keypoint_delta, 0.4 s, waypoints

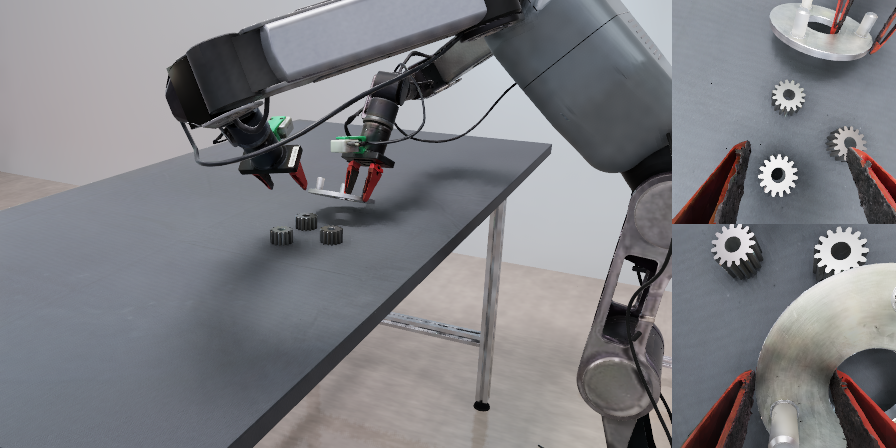R 48 380 1326, -30 85 -42, -65 14 75, 43. L -88 332 1209, 33 74 59, 93 -13 -36, 60. Camera 437, 0 32 95, 100 -1 0

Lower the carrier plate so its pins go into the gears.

R502495506437426464490418394 L469511510537442510557465520
